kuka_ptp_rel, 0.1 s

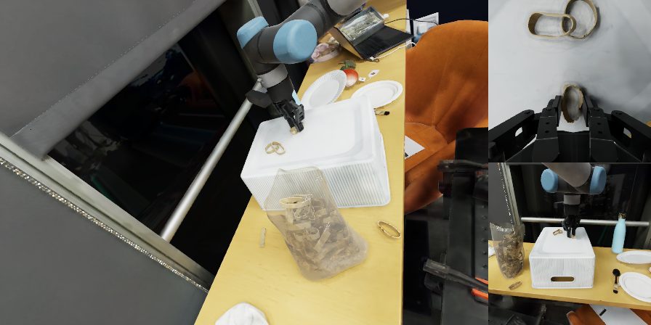R joints -200 -57 78 -112 -90 -84, 701 -110 177, 0 0 -100, 90 -43 0, 26. Camera 303 371 583, 69 -44 -57, -72 -51 -48

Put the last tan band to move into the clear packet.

PTP_REL {A1 0.53, A2 -1.13, A3 0.05, A4 1.12, A5 -0.01, A6 1.87}
GRIP(0.0)
